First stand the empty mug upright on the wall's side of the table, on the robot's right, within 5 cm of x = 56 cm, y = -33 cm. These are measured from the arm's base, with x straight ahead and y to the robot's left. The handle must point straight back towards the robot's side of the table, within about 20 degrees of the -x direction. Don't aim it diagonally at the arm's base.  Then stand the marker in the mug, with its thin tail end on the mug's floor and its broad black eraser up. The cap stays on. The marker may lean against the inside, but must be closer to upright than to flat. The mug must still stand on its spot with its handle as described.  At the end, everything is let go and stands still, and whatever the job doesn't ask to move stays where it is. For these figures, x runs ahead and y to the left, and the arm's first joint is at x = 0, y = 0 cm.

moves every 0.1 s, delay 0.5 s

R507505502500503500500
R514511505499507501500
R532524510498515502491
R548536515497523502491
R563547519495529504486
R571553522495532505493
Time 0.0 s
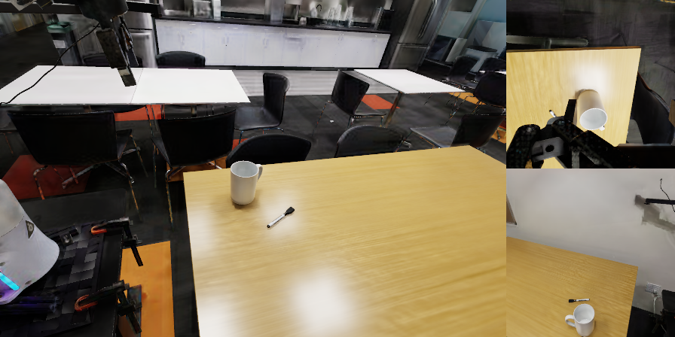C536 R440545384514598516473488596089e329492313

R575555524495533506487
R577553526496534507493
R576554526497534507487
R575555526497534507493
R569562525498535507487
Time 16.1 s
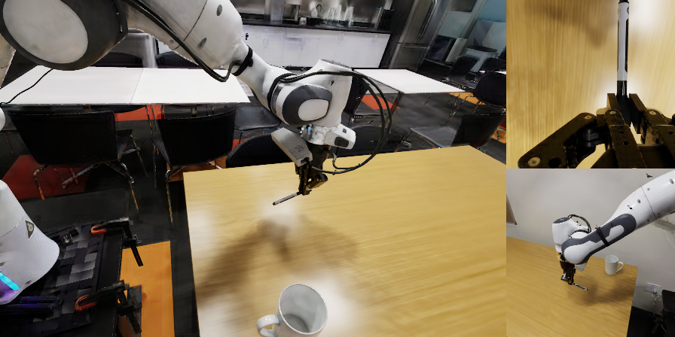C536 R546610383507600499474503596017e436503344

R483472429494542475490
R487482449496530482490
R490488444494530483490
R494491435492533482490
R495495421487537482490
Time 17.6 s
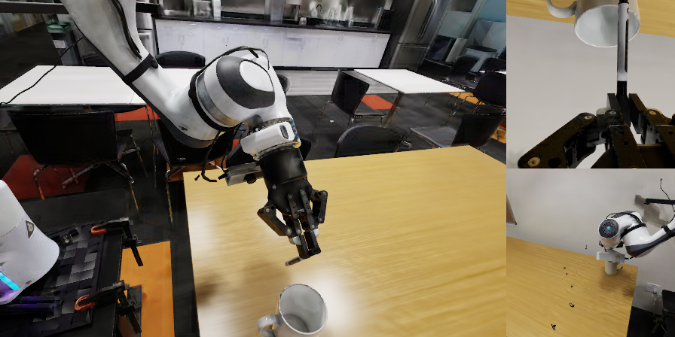C536 R530588305528561426593501537017e411482338

R512490497496503499490
R511490497497502499490
R511491497497502499490
R509494498
R507497499
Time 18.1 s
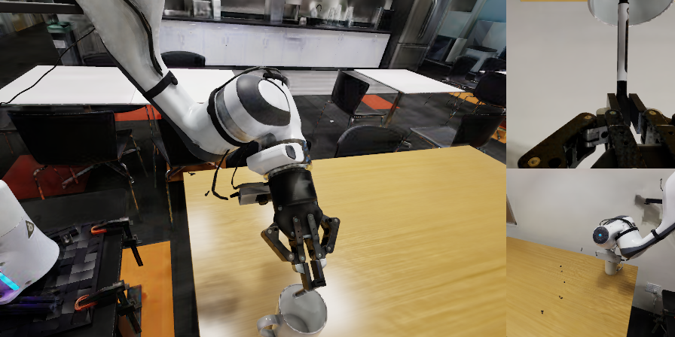C536 R531589297521555419597500525017e417486339

R503500500
hold
hold
R498500500
R497500500
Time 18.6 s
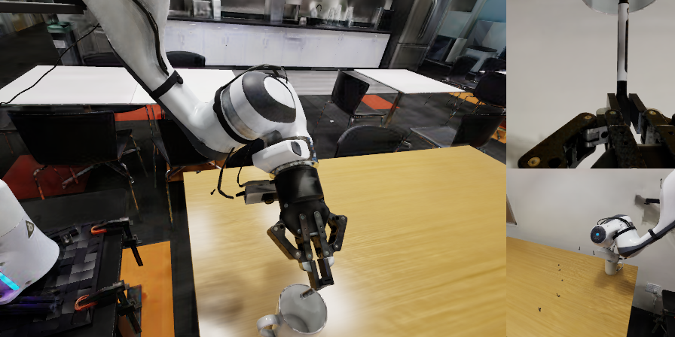C536 R533587297520553417597499523017e418486340

R497500501
R497500501
R498500501
R498499501
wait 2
R498504501
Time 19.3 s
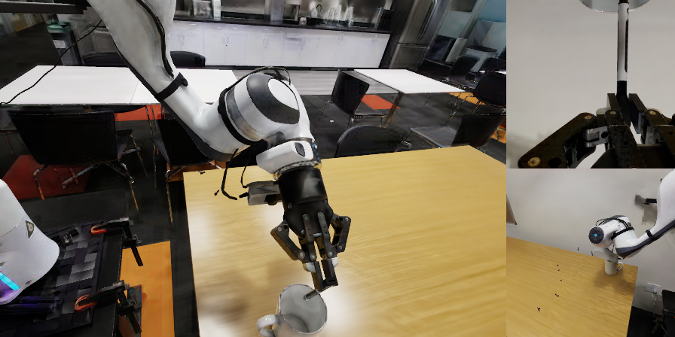C536 R534587297520552417597499523017e420487341

R498509501
R498523501
R497536501
R498548502
R500556502
R502555502
R504552501
R506543500499498497490
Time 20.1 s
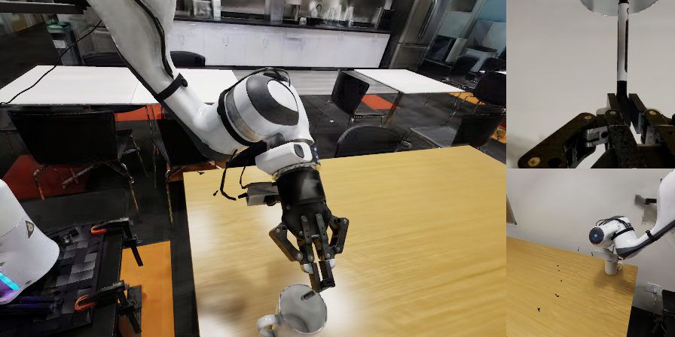C536 R533590297519552417597501522017e421488342

R508535500499498497490
R509527500499497497490
R511523500499497497490
R511518500499497497490
R510515500499498496490
